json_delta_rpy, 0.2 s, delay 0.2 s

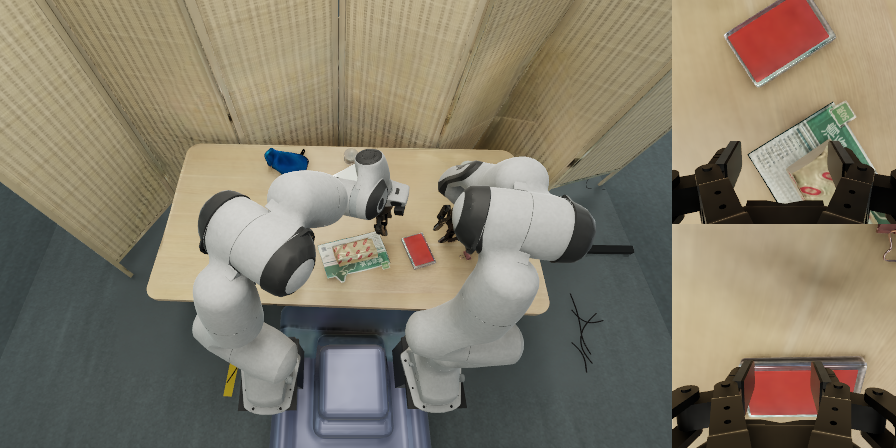R 401 -329 69, -9 36 -93, -97 -24 0, 40. L 398 -128 154, -9 -24 -97, -96 29 1, 60. Camera -141 31 1173, 47 1 -88, -1 -100 -1

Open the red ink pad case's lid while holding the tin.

{"right": {"position": {"x": -0.1, "y": 0.5, "z": -0.2}, "rotation": {"roll": 0.1, "pitch": -0.1, "yaw": 0.0}}, "left": {"position": {"x": 0.4, "y": -3.3, "z": -15.0}, "rotation": {"roll": -0.8, "pitch": 0.2, "yaw": -0.5}, "grip": 0.71}}
